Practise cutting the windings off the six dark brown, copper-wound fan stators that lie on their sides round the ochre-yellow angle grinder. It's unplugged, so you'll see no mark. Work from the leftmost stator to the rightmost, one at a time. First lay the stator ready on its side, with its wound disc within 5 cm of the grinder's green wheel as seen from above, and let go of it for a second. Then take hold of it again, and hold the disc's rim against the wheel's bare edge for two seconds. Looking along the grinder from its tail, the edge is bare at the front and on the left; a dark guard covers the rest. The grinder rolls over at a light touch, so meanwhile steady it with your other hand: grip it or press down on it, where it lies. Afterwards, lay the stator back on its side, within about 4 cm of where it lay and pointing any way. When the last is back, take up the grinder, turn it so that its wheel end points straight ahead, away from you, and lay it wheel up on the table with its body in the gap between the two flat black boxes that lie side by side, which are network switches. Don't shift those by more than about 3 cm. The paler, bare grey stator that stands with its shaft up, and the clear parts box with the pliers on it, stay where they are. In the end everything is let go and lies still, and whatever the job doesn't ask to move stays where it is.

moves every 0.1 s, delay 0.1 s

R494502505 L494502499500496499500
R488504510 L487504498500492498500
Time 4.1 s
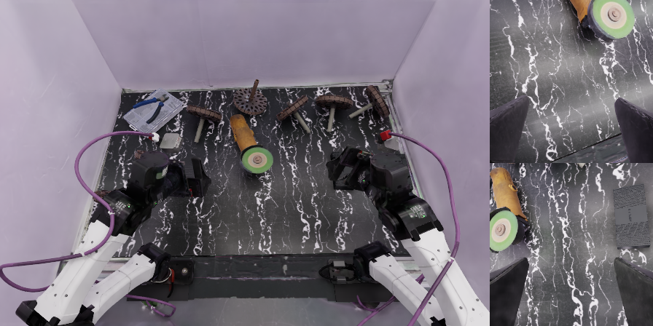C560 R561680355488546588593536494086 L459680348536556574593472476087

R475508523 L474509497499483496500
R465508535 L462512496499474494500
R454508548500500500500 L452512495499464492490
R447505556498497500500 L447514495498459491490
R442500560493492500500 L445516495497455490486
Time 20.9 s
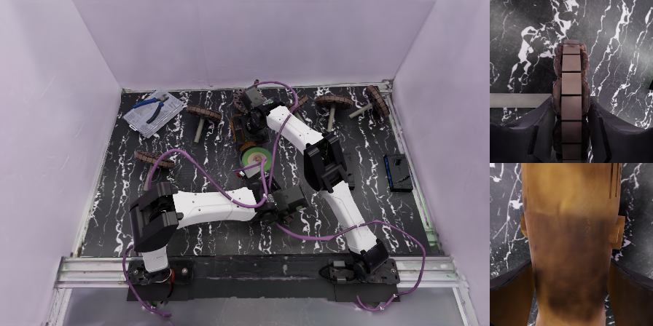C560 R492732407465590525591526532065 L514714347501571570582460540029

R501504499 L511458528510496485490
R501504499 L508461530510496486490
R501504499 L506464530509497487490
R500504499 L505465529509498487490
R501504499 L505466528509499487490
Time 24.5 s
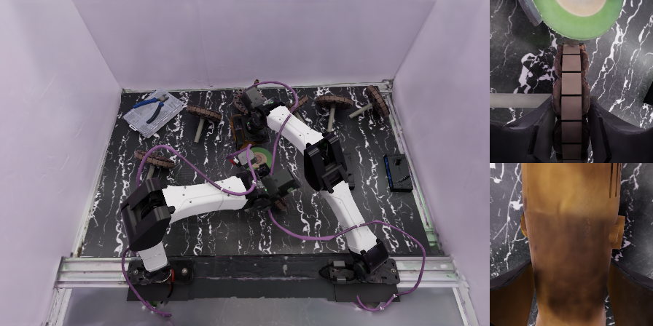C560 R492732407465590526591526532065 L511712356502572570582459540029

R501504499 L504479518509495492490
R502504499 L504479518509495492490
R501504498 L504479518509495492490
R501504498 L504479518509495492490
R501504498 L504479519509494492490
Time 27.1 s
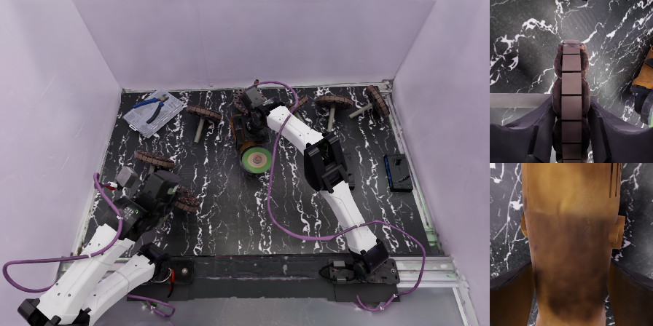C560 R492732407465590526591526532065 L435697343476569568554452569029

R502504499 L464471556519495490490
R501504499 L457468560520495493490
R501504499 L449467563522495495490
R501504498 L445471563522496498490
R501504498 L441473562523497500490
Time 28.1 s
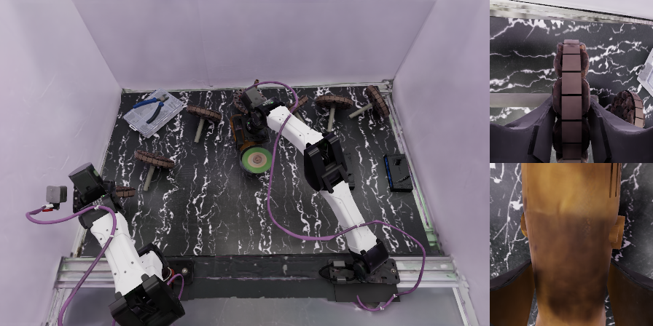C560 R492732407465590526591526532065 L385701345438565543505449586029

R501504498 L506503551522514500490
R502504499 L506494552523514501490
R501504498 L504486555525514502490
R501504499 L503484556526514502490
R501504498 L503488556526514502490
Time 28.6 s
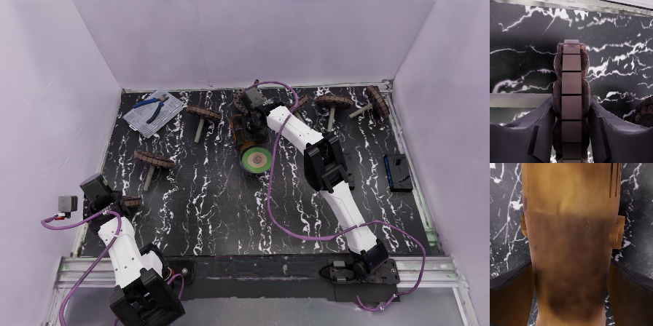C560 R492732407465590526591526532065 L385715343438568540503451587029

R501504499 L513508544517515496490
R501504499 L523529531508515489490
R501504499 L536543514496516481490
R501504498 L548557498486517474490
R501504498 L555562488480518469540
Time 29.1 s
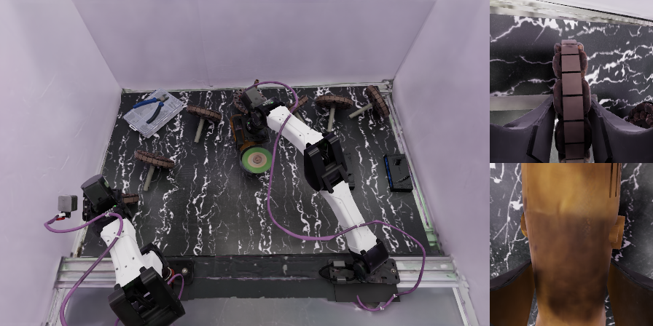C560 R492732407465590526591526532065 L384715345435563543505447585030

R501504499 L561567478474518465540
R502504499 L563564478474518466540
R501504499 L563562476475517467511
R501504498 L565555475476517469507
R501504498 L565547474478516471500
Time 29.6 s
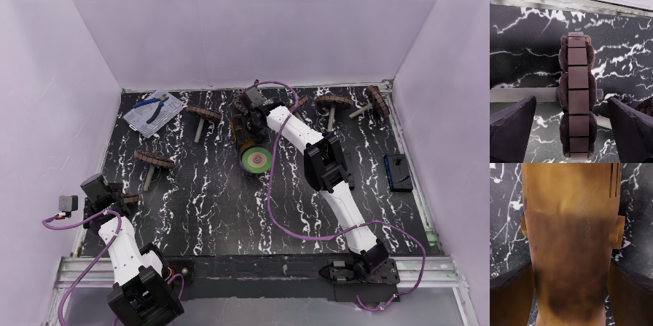C560 R492732407465590526591526532065 L386716344438568540504451587073

R501504498 L571532471477515473500
R502504499 L574523465475514475500
R501504499 L577515476475515478494
R501504499 L574514487474516481494
R501504498 L567522509476518484490
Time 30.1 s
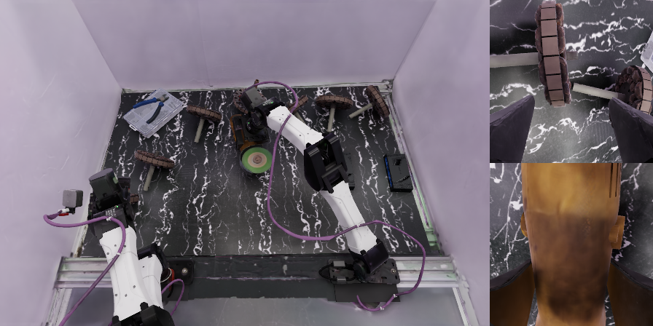C560 R492732407465590526591526532065 L398701344441564549511446583073

R501504498 L556531525477519487495
R501504498 L546541538478519490500
R501504499 L541542549481519492500
R501504499 L539541548483519493500
R501504499 L538543543483519493500
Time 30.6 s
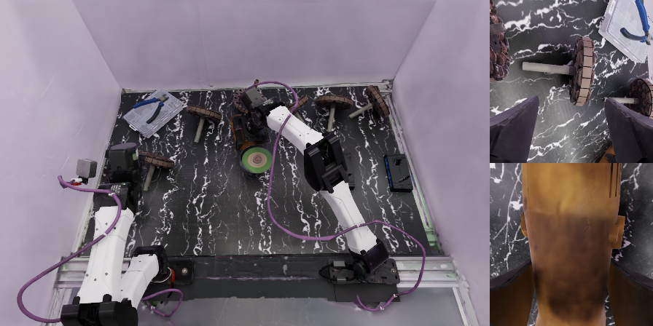C560 R492732407465590526591526532065 L408690362447560560521441578066

R501504498 L536549529480518492500
R501504498 L534553519478517492500
R501504499 L533560507475517492500
R502504499 L532567499472516492500
R502504499 L532571493471516492500
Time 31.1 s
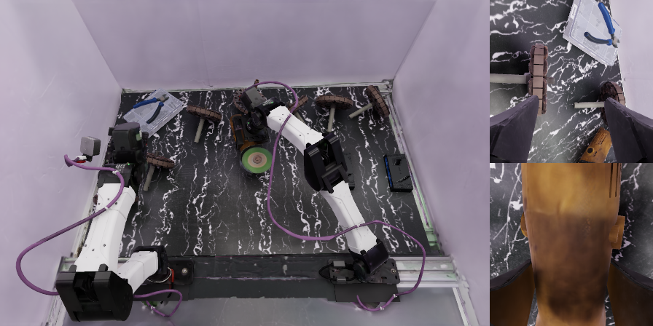C560 R492732407465590526591526532065 L410683375448553567524434571066

R501504498 L532572492470516492500
R501504498 L532573491470517492500
R501504498 L532573491470517492500
R501504498 L531571490471516492500
R501504498 L527565488473514492500
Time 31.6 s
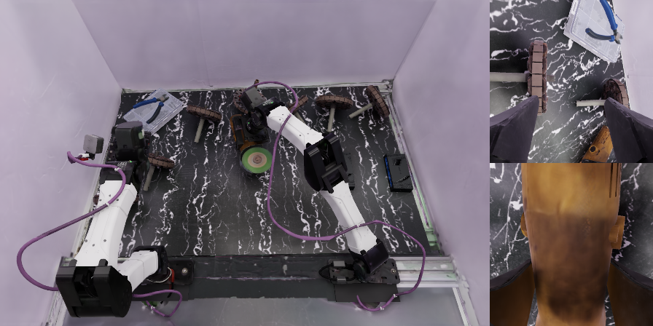C560 R492732407465590526591526532065 L412686376450556566526437573066

R501504498 L522555487477511492500
R501504499 L517540488483508493500
R501504499 L514524491489506494500
R502504499 L511512495495504495500
R501504498 L507504499498503496500
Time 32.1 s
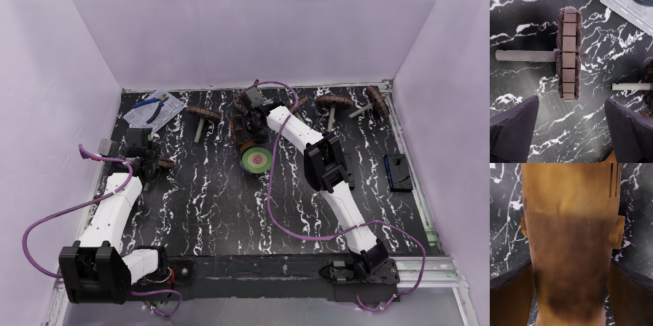C560 R492732407465590526591526532065 L416700373458571557530452582066

R501504498 L504501501
R501504498 L501500502
R502504499 L500498502
R501504499 L499498502
R501504498 L499498502
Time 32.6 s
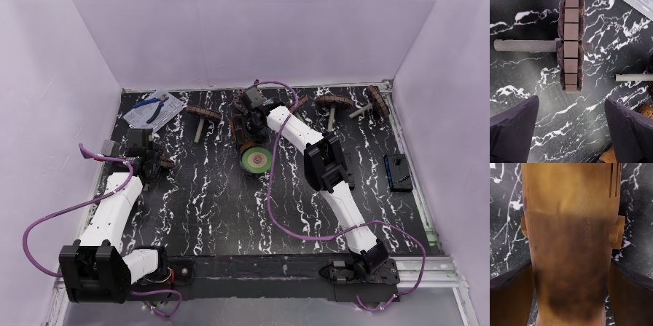C560 R492732407465590526591526532065 L419701372462573556531453582066

R501504498 L498498502
R501504498 L498498502
R501504499 L498498502
R501504498 L499497502
R502504499 L499498502
R501504499 L499498502
R501504498 L499498502
R501504498 L494504507
R501504498 L488511512501501501500
R501504498 L482521519
R501504498 L478530523
R501504499 L482531525501503499500
R502504499 L486528527502504499500
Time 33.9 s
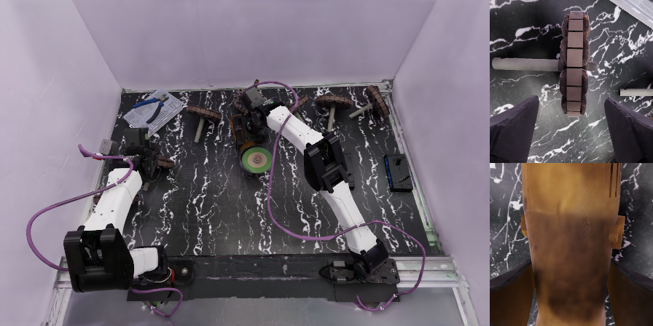C560 R492732407465590526591526532065 L413708377460573555531455584066

R502504499 L491518524504504499500
R501504499 L494511520504504499500
R501504498 L497504513504503499500
R501504498 L499501507503502499500
R501504498 L500500503502502499500
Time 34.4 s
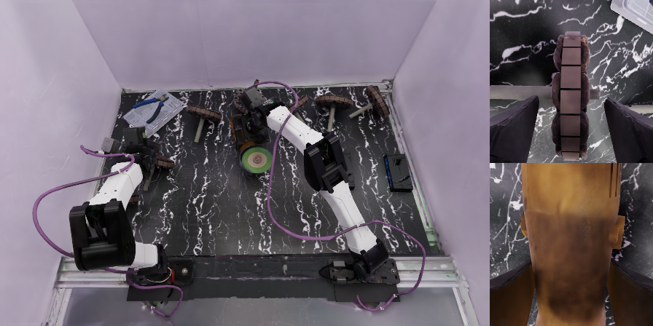C560 R492732407465590526591526532065 L409715384461573556532454582066

R501504498
R501504498 L501502500
R502504499 L501503499
R502504499 L501503499
R501504499 L500502499
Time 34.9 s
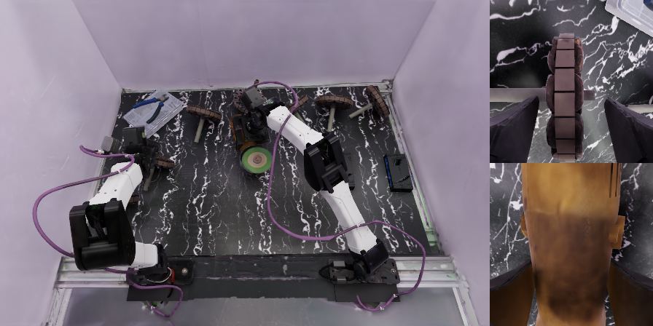C560 R492732407465590526591526532065 L409715385462572558533452581066

R501504498
R501504498
R501504498
R501504498
R501504498 L500500500500500500460
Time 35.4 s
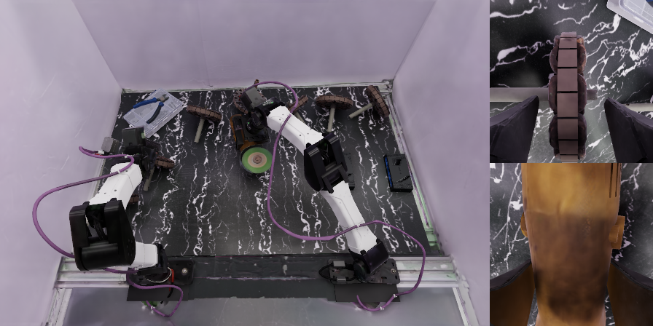C560 R492732407465590526591526532065 L409715385463572558533452581066

R502504499 L500500500500500500460
R501504499 L500500500500500500460
R501504499 L500499501501500500471
R501504498 L501499501501500500471
R501504498 L501499501501500500471
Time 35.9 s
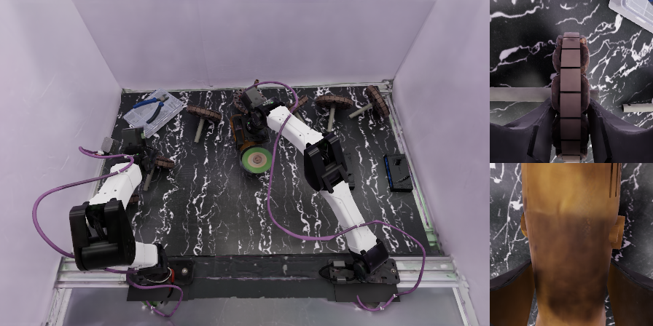C560 R492732407465590526591526532065 L409716384463573557533453582030

R501504498 L498479514510499501490
R501504498 L495460526519498501490
R501504498 L493436537528498502490
R502504499 L492413548538497503490
R501504499 L490389549542496503490
R502504499 L489364550547494503490
R501504498 L501352547547493502490
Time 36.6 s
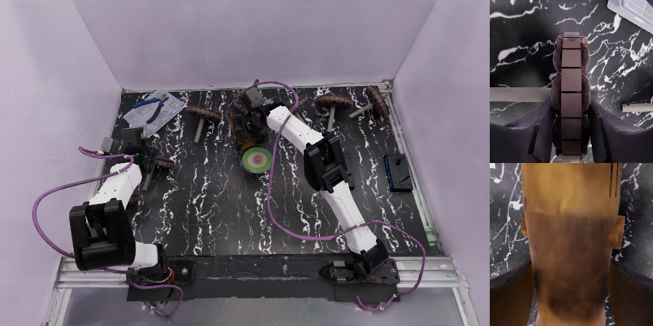C560 R492732407465590526591526532065 L409715384463573558533452581029

R501504498 L513339544548491501490
R501504498 L536335540550495499490
R501504498 L557333537554500496490
R501504499 L569347524554505492490
R501504498 L571365511550506488490
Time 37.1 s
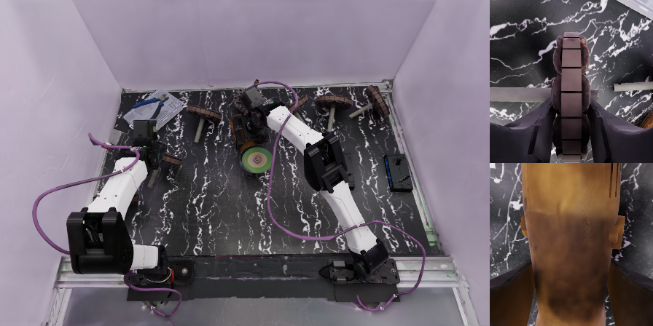C560 R492732407465590526591526532065 L418707383463573557537456582029

R501504499 L564382497545504486490
R501504499 L558397488540502485490
R501504499 L554408482537500484490
R501504498 L553416479534498482490
R501504498 L556418480533498479490
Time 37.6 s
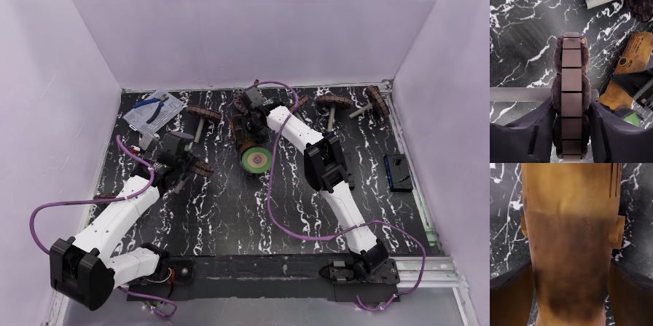C560 R492732407465590526591526532065 L450698368484571569557449565029

R501504499 L561417483533498475490
R501504499 L571416490533498472490
R502504499 L578415496531498469490
R501504499 L586411506530497466490
R501504498 L595406516528497464490
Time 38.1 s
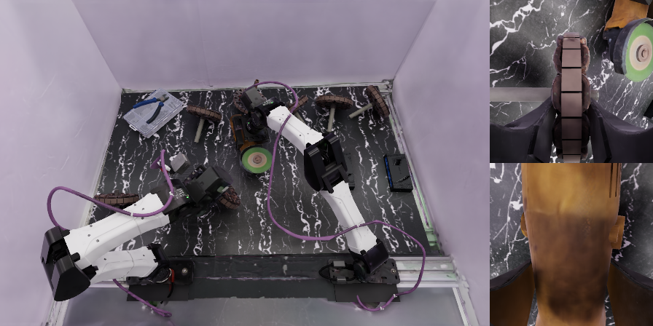C560 R492732407465590526591526532065 L474701347501572569572452550029

R501504498 L598400529529493461490
R501504498 L599393539530490458490
R501504499 L593394547531486456490
R501504498 L586398551530484456490
R501504499 L566413548529483458490
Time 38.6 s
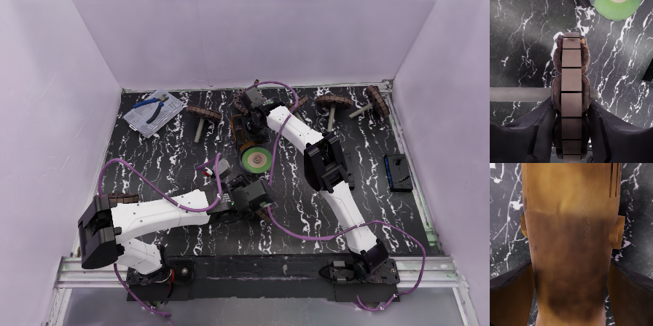C560 R492732407465590526591526532065 L500704343510573567577452541029

R501504499 L550427544527483461490
R501504499 L535432539526484464490
R501504499 L527437536525484466490
R501504498 L525438535525484467490
R501504498 L527435535525484467490
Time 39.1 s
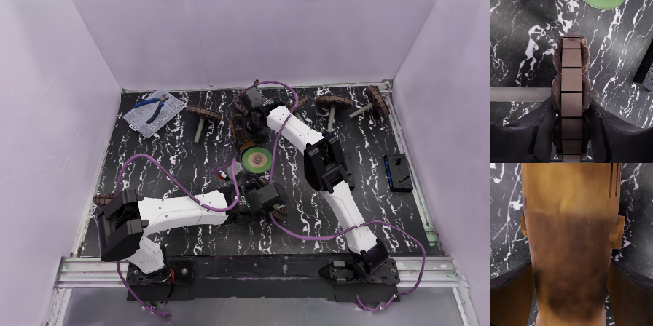C560 R492732407465590526591526532065 L507711345512572569575448541029

R501504499 L532433536525485466490
R502504499 L535431538526485464490
R501504499 L530447533522487471490
R501504498 L522465527517489478490
R501504498 L512477518509492488490
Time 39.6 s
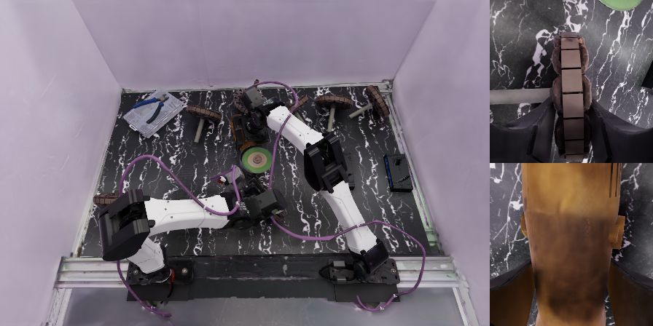C560 R492732407465590526591526532065 L507715346512569571575447539030

R501504498 L502489511504494496490
R501504499 L497494507500496501540
R501504498 L492499502496497507540
R501504499 L492499502496497506540
R501504499 L492500500496498506511
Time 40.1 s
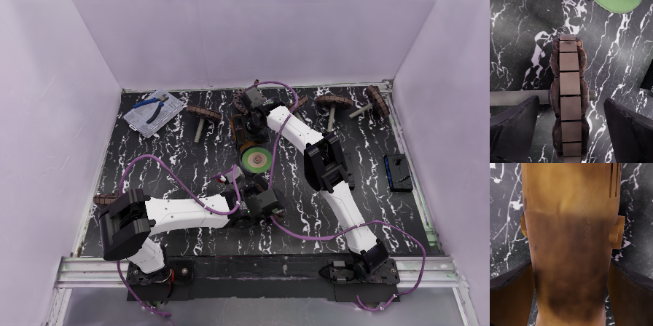C560 R492732407465590526591526532065 L507715347511569571575447540067

R501504499 L491501499497498505507
R501504498 L492500500498498504500
R501504498 L493498501499498504500
R501504499 L494498501499498503500
R502504499 L495498501499498503500
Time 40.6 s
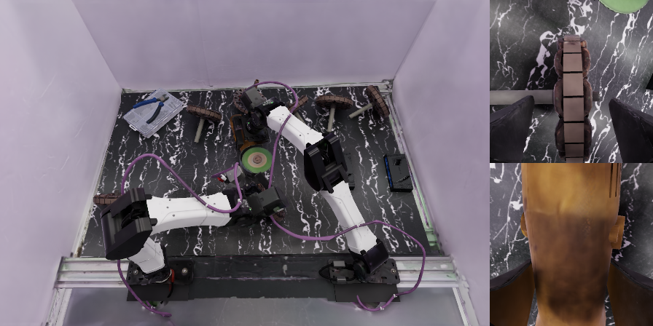C560 R492732407465590526591526532065 L506715346509571570576451541076

R502504499 L496499501
R501504498 L497500500
R501504498 L497501500
R501504498
R501504499
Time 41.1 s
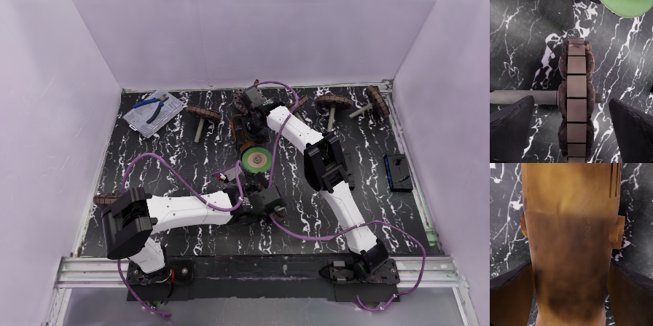C560 R492732407465590526591526532065 L505715346506573569577453543076

R501504498
R501504498
R501504498 L504499500501500500480
R501504499 L508500499501500500480
R501504499 L508500499501500500473
R502504499 L507499499501501500487
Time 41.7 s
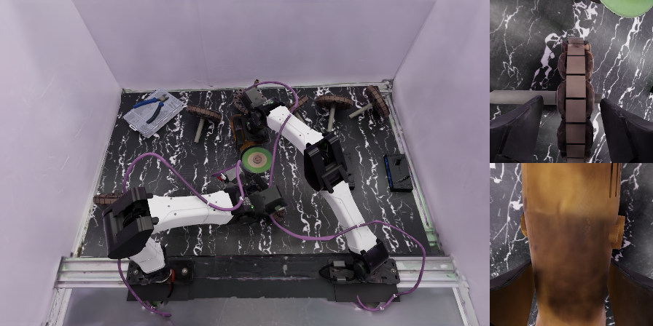C560 R492732407465590526591526532065 L505716346505573569577453544055

R501504499 L503498499501501500491
R501504498 L502498498
R501504498 L503498498
R501504499 L503497498
R501504499 L502498499501501500460
R501504498 L502497500501500500460
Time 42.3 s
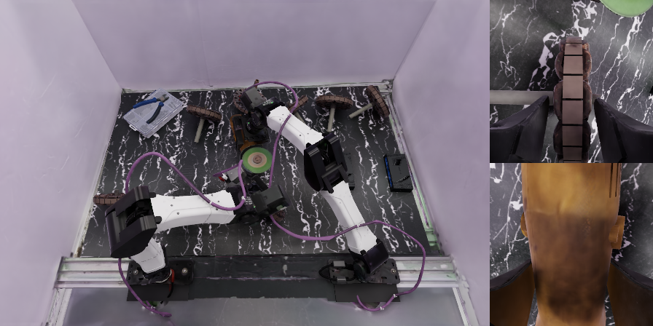C560 R492732407465590526591526532065 L506716347505573568577453544039

R501504498 L502498500501500500467
R501504499 L500498499501501500472
R501504499 L500498499501501500472
R501504498 L500499500500501500472
R501504498 L517463514510496486490
R501504499 L533426528520492471490
R502504499 L532428528519492471490
R502504499 L532429527519492472490
